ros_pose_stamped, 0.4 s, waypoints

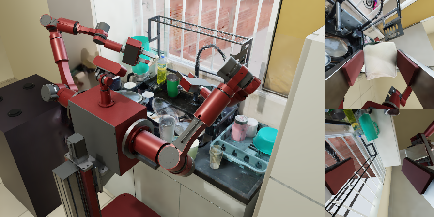R 477 -63 413, 32 94 11, -89 27 36, 80. L 391 90 484, 53 -78 -33, -18 -48 86, 53. Camera -634 -850 1125, 63 53 -56, 64 -76 0
right_pose: {position: {x: 0.4768, y: -0.0633, z: 0.4131}, orientation: {x: -0.281, y: 0.607, z: 0.537, w: 0.515}}
right_gripper: {position: 0.0798}
left_pose: {position: {x: 0.3909, y: 0.0904, z: 0.4837}, orientation: {x: 0.811, y: 0.070, z: 0.285, w: 0.506}}
left_gripper: {position: 0.0531}

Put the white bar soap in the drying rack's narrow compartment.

right_pose: {position: {x: 0.3919, y: 0.0264, z: 0.4683}, orientation: {x: -0.467, y: 0.451, z: 0.510, w: 0.565}}
right_gripper: {position: 0.0783}
left_pose: {position: {x: 0.3918, y: 0.0911, z: 0.4818}, orientation: {x: 0.812, y: 0.070, z: 0.286, w: 0.504}}
left_gripper: {position: 0.0361}
